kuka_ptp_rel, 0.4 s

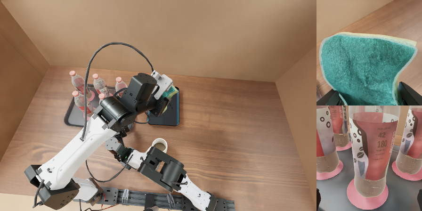R joints 66 135 73 49 38 5, 333 234 97, 88 44 -17, 46 -89 4, 97. L joints -38 91 102 -49 -1 0, 355 -22 366, 63 -48 -61, -61 -79 0, 55. Camera 26 -20 895, 48 2 -88, 8 -100 2

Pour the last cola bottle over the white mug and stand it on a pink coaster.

R: PTP_REL {A1 0.69, A2 -9.22, A3 -11.54, A4 2.57, A5 -1.81, A6 -0.52}
R: GRIP(98.1)
L: PTP_REL {A1 1.31, A2 6.33, A3 1.05, A4 -0.26, A5 -0.16, A6 -0.34}
L: GRIP(30.2)
